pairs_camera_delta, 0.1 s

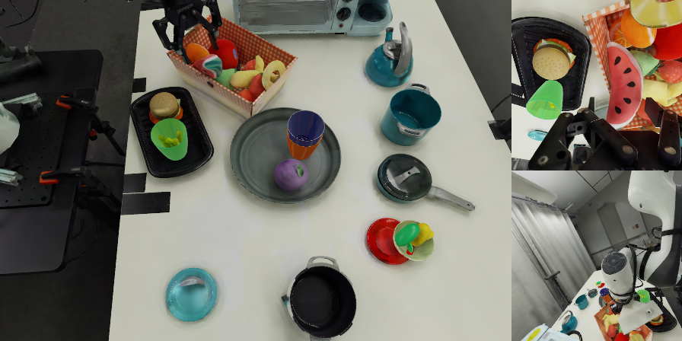R -123 -260 749, 24 71 66, 81 -52 26, 71. Camera 692, 0 -45 -89

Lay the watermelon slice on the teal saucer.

position x=+12 y=+8 z=+13 rotation rx=-0.4 ry=+0.2 rz=+0.0 grip=+1
